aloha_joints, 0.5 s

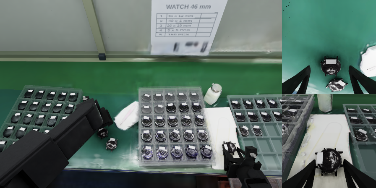R joints -10 36 36 -84 -43 -21 11, 475 -294 -14, 87 6 -49, 6 -100 0, 50. L joints 59 -19 -77 48 91 54 -59, 555 226 -3, 1 1 -100, 48 -88 -1, 71. Camera 287 28 670, 55 4 -84, 3 -100 -3
[1.031, -0.337, -1.336, 0.836, 1.588, 0.942, -1.031, 0.71, -0.171, 0.634, 0.634, -1.470, -0.752, -0.365, 0.196, 0.50]

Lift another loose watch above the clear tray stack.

[1.003, -0.297, -1.329, 0.736, 1.592, 0.863, -1.010, 0.71, -0.171, 0.631, 0.638, -1.463, -0.743, -0.364, 0.190, 0.62]
